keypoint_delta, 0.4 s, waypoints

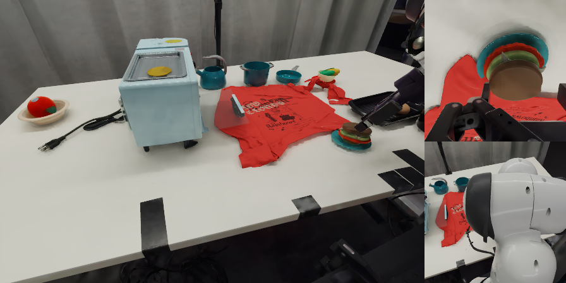R 398 330 474, -43 88 22, -68 -15 -72, 79. Camera 391, -2 62 78, 100 3 0

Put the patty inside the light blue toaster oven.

R498510509506500504500503497
